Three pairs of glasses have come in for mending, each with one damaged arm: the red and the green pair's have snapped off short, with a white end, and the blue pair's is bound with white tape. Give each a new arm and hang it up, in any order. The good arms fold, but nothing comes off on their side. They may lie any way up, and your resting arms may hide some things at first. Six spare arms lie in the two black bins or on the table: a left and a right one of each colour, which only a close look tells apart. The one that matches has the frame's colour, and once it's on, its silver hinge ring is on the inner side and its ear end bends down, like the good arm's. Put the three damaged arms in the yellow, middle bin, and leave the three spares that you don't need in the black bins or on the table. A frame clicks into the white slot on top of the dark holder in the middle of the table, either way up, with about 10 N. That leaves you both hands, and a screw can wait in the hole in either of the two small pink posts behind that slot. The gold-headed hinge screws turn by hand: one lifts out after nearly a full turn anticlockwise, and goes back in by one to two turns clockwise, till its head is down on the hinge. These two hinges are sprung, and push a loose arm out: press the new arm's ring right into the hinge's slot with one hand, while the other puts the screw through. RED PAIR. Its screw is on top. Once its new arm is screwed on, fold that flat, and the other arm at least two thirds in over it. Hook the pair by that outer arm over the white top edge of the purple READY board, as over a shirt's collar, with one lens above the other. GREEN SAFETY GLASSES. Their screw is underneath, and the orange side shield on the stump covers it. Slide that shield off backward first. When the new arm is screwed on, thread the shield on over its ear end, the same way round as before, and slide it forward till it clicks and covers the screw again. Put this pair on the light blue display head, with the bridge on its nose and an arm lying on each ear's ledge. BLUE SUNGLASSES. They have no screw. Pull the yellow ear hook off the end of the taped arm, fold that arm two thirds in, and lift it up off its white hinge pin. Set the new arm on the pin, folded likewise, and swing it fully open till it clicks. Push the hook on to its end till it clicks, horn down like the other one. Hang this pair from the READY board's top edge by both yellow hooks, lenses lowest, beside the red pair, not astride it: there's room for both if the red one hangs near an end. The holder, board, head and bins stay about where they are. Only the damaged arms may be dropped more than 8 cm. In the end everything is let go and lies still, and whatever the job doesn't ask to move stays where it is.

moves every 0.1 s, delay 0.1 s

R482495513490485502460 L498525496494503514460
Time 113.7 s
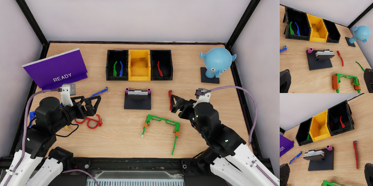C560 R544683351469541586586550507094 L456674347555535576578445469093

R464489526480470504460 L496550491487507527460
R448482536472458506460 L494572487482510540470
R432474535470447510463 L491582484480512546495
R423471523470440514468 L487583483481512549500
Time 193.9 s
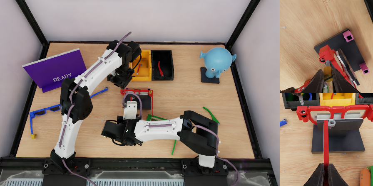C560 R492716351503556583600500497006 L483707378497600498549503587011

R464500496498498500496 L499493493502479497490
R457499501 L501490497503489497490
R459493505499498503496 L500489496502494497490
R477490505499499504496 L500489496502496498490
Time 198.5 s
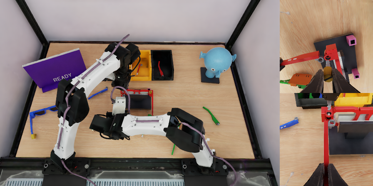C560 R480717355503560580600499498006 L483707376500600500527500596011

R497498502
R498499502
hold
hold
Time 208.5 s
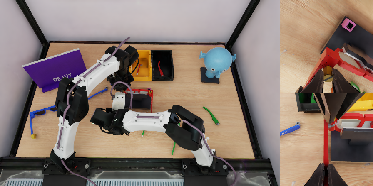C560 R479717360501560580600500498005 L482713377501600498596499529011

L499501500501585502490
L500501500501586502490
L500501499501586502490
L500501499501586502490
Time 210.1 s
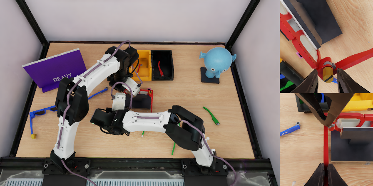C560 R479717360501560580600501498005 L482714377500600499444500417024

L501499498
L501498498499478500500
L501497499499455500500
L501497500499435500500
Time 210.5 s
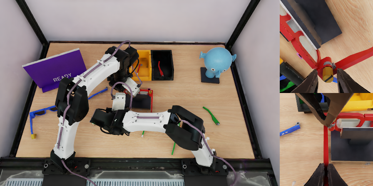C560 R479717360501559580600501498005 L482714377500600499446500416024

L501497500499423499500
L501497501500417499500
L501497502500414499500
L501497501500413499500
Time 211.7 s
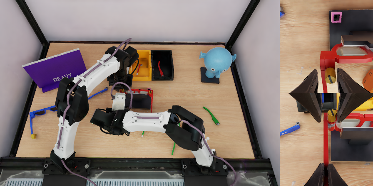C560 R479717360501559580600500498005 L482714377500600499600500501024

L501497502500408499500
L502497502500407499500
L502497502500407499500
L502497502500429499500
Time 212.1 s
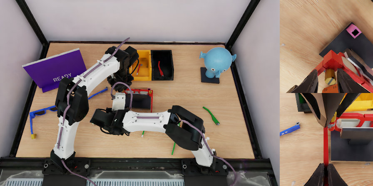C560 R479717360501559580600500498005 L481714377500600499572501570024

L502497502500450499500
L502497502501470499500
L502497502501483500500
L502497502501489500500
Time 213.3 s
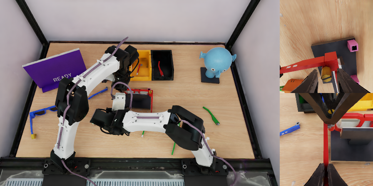C560 R479717360501559580600500498005 L482713378500600500526500596024

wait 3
L500502499
L501501499
L501501499499501500483
L501501498499501500483
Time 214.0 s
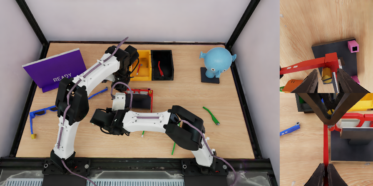C560 R479717360501559580600500498005 L482713378500600500526500596021

L502501498499501500489
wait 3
L502500500500501499504
hold
L502501500500524499500
L502503500500547499500
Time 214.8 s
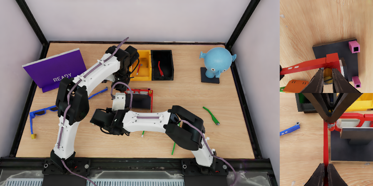C560 R479717360501559580600500498005 L481713378499600499528501596012

L502503500500566500500
L502502500500577500500
L501502499500582500500
L501502499500585500500
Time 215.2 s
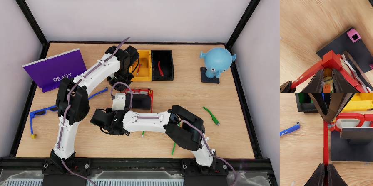C560 R479717360501559580600500498005 L482713378499600499574501568012

L501502499500587500500
L501502498500588500500
L500502498500588500500
L500502498500587500500
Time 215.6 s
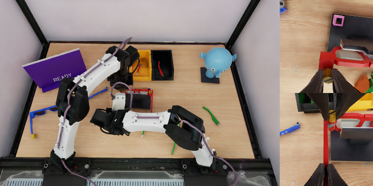C560 R479717360501559580600500498005 L483713378500600500600500495012

L499502498500587501500
L498503498499587501500
L498503497499587501500
L497502498499587501500
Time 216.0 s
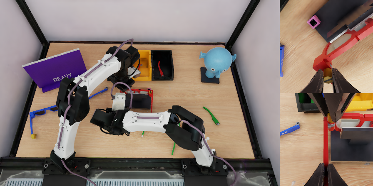C560 R479717360501559580600500498005 L483713378500600500566500425012

L497502498499587501500
L497502499500587501500
L497501500500564500514
L497499500499541500513
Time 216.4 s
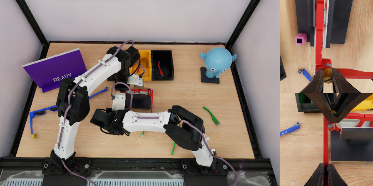C560 R479717360501559580600500498005 L483713377500600499493499400012

L496499500499498500511
L497499500499465499500
L497498501500439499500
L497497501500424498500
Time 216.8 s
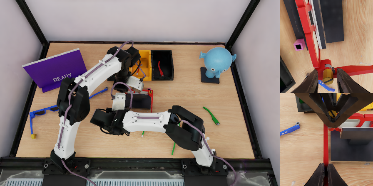C560 R479717360501559580600500498005 L483714377499600499486499401024

L497497501500416498500
L497497501500413498500
L497498501500411498500
L497498501500410498500
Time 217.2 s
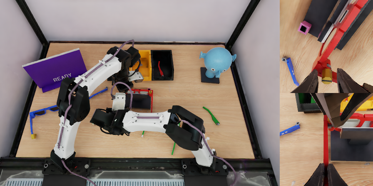C560 R479717360501559580600500498005 L483714377499600499554500416024

L497498501500409498500
L497498501500409498500
L497497500500408499500
L496497500499408499500
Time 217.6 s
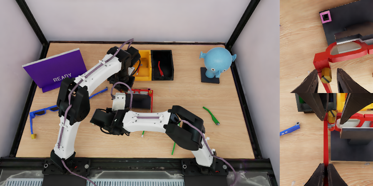C560 R479717360501559580600500498005 L483714377499600499598501479024

L497498500500407499500
L497497501500407498500
L498497502500406498500
L498498502500406498500
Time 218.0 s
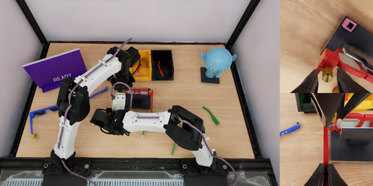C560 R479717360501559580600500498005 L483714377499600499584502554024

L498498502500429498500
L498498502500451499500
L498498502500471499500
L498497502500483499500
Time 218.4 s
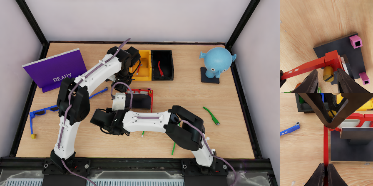C560 R479717360501559580600500498005 L483714377499600499539502592024

L498497502501490499500
L498497502501493499500
L498497501501495499500
L498497501
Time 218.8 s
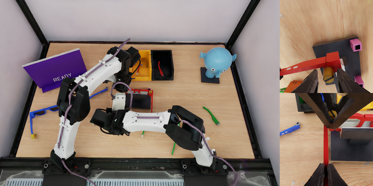C560 R479717360501559580600500498005 L483714377499600499529502596024

L499497500
L500497500
L500497500
L500497500
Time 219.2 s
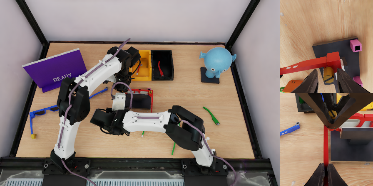C560 R479717360501559580600500498005 L483714377499600499527502596024

L499497499
L499497499
L499497499
L499498499
hold
L499501498
L499502499
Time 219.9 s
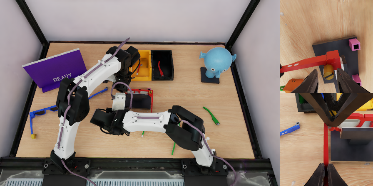C560 R479717360501559580600500498005 L483713377499600499527501596024

hold
hold
hold
L500499501500501499500
L499498503
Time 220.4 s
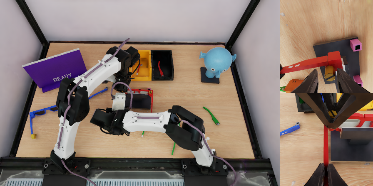C560 R479717360501559580600500498005 L482713377499600499527501596024

L499498503
L500498503
L501498502501500499484
L502498502501500499484
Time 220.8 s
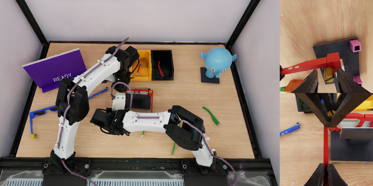C560 R479717360501559580600500498005 L482713377500600498528502596021

L502498502501500499489
L502498501
L501498501
L501498501
L501498501500500499505
L501498501
L501499501501523500500
L501500502501546500500
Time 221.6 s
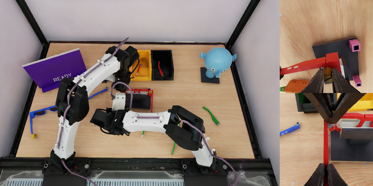C560 R479717360501559580600500498005 L482713378500600499530501595011

L501500502502566500500
L501500501502577500500
L501500501502582501500
L500500500502585501500
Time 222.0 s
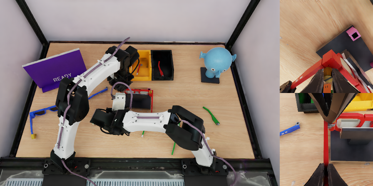C560 R479717360501559580600500498005 L482713378500600499581500559011

L500500500502586501500
L500500500500500500500
L500500500500500500500
L500500500500489500500
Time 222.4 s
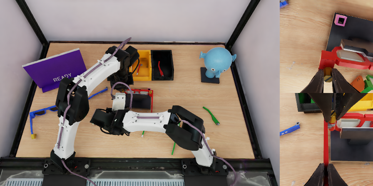C560 R479717360501559580600500498005 L483713378501600499598500519011

hold
hold
R499500500501500500526 L500500500500499500514
R499500500501500500526 L500500500500499500511
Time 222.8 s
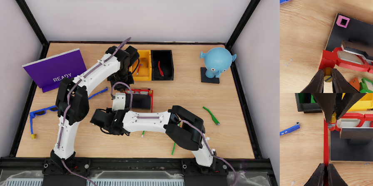C560 R479717360502559580600500498007 L483713378501600499597500524012

R499500500500500500522 L500500500500499500508
R495499500
R499493489500499503500 L500488500
R504487477499500504500 L500477500
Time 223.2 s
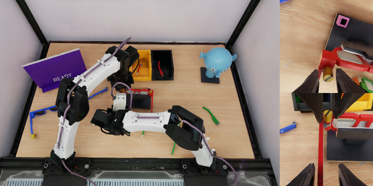C560 R481717359504559580600497497030 L483713378501600499597499524022

R517484467497501504500 L499467499500498500500
R526483460496501504500 L497464497500497500500
R533486457495502504500 L485487480500485499500
R537491458494503504500 L474509466500474496500
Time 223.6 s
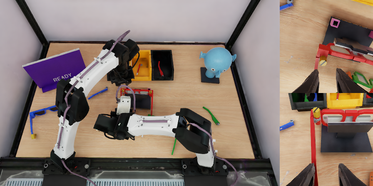C560 R488712350503561579600501495030 L483703378504600503597496525022

R538494459493503503500 L465525455502463493478
R538497458492503503500 L468526461508457490478
R538497457492503503471 L486519486510467490488
R538498456491503503471 L500513504508478493500
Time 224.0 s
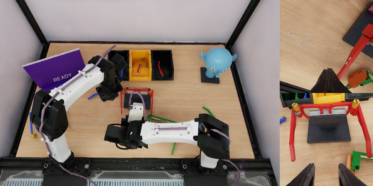C560 R498708341503562578600504493024 L470708361504600503586495551000

R539499456490504502484 L510523516505488495500
R541500457489504502500 L510539512502493498500
R544500459488505502500 L513543504499496500500
R547501461487506501500 L520539501499497501500
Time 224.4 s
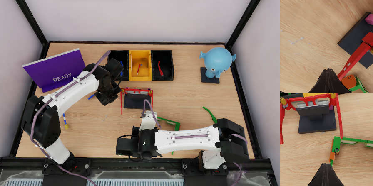C560 R509704330501566575599509490000 L471712362510599510578486562000

R550500464486508502500 L530527502
R552500467485509502500 L535520498
R555501469483509502500 L536516500
R557501471482510502500 L536511506500498502500
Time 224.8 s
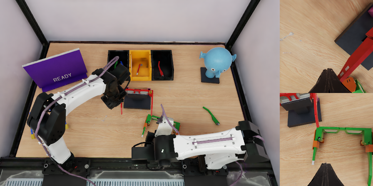C560 R522701321500573569597516483000 L478718361510599509577486562000

R556501475481510501500 L537506514501497501500
R554502478480510500500 L534507516500497502500
R553503487478511501500 L529508518500498503500
R553504494476512502500 L525510518499498504500
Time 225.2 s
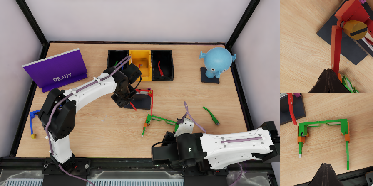C560 R536698316498581558593523472000 L490717364513599511576484562000

R548505509474513503500 L518511516499498505500
R539506517472509503500 L514511515499499505500
R520508524474502503500 L508511509499499505500
R498509527476493505500 L503511505499499505500
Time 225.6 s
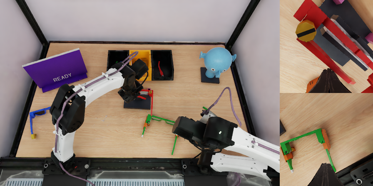C560 R558698323507592538576520438000 L496717370513599511576483563000

R475507534482486510500 L500503499499499505500
R464503543486486512500 L500495497499499505500
R459502551491489513500 L500487496500500505500
R458500556494492513500 L500483494500500504500
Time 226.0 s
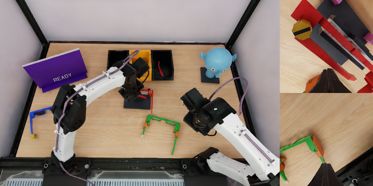C560 R558701331506597522576510436000 L496715370512599510576484563000

R459500558496494514500 L499490495500500505500
R462500559497497513500 L498495496500499504500
R463500559497498513500 L499499498500499504500
R464499559497499513500 L499500500501499503500
